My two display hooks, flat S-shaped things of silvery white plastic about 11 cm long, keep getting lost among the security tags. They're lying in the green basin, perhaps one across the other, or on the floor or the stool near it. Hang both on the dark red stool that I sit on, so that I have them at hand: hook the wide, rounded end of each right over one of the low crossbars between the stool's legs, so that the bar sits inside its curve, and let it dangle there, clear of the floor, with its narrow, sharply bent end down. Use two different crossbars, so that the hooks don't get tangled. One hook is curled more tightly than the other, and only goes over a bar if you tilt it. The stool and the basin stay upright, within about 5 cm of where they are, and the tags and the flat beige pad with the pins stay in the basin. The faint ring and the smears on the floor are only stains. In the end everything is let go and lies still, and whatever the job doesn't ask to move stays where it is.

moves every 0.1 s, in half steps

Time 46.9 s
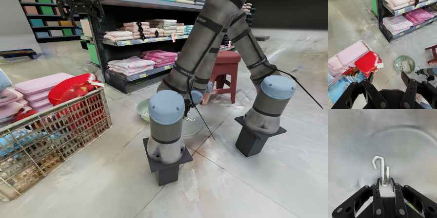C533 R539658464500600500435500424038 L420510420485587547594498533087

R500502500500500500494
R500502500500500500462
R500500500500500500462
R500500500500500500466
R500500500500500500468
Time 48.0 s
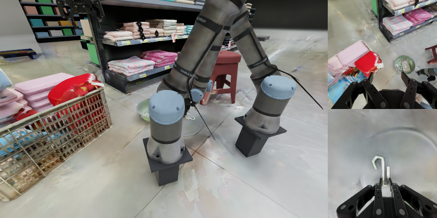C533 R539655464500600500435500424025 L420510420485587547594498533087

R500484500
R502490500
R502494500
R502496500
hold
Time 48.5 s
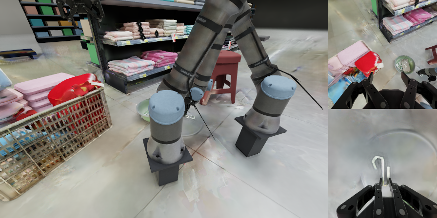C533 R539653464500600500435500424025 L420510420485587547594498533087

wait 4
R506486501500496498490
R512472503501492496490
R550444516505462479490
R584422529508436461490
R622410540508410444490
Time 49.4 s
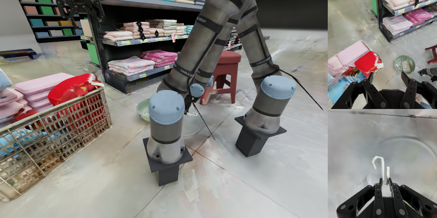C533 R544648466508600502445506417025 L420510420485587547594498533087

R649404549507392432490
R668404554500384424490
R677408558493380418490
R681412559487382412490
R683414561480386406490
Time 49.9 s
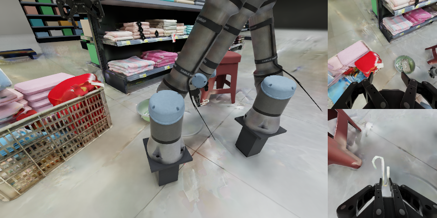C533 R566635473537592515499517401025 L420510420485587547594498533087

R681418561472392403490
R678420562470396398490
R676424564462404394490
R671428565459410391490
R664434569454422388490
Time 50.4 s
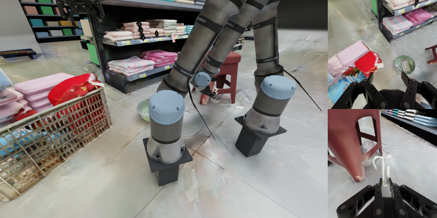C533 R594623483567567533553488416025 L420510420485587547594498533087

R660440570451430383490
R639450573450442385490
R622460575449454389490
R585476566458468409490
R558488558468478430490
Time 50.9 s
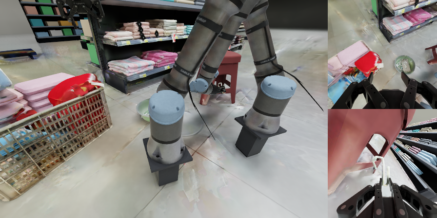C533 R617615494585529545551433446025 L420510420485587547594498533087

R534496539478486454490
R517500525486492472490
R507502514493496486490
R502502507496498493490
R501502504
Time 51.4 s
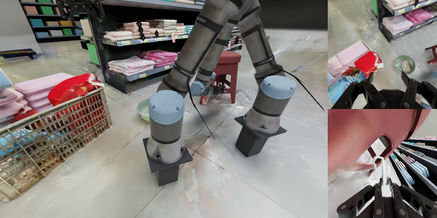C533 R620615498586519547542422453025 L420510420485587547594498533087

hold
hold
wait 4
R501504513
R503508523
R507516547
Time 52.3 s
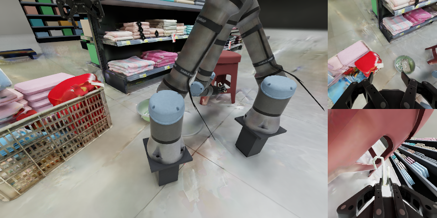C533 R620615499586518547542422454025 L420510420485587547594498533087

R510522566
R513526580
R514528584
R511524571
R511520556
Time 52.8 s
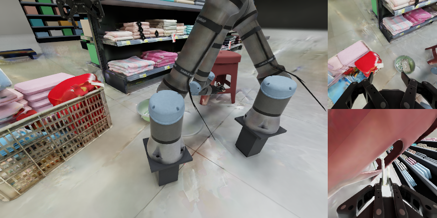C533 R622619510586519547542422454025 L420510420485587547594498533087

R508522535
R505524520
R503530505
R503532497
R502530492
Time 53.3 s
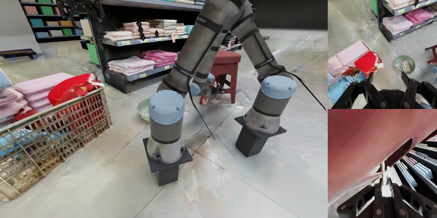C533 R623623513586518547542422454025 L420510420485587547594498533087

R500528490
R500520492
R499512494
R499506496
R500504498
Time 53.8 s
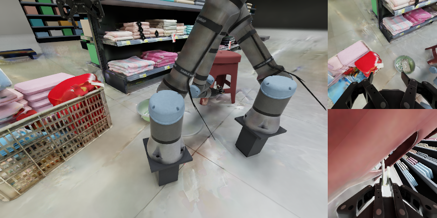C533 R623626512586518547542422454025 L420510420485587547594498533087

R499502498
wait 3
R504498499502500500514
R509496498502500500510
R511510497502500500516
R514524495500500500516
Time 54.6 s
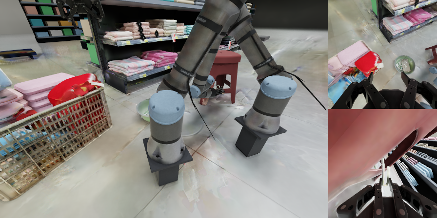C533 R623626512586518547542422453031 L420510420485587547594498533087

R516538494500500500521
R518548492500500500510
R504534484500500500509
R491518477500500500506
R473500467
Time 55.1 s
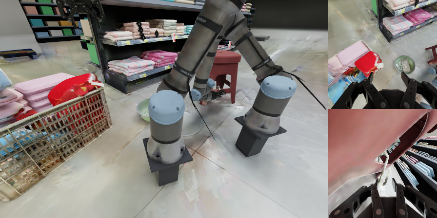C533 R625631511586518547542422453046 L420510420485587547594498533087

R459486457
R459482459
R460478463
R471484474
R482488483
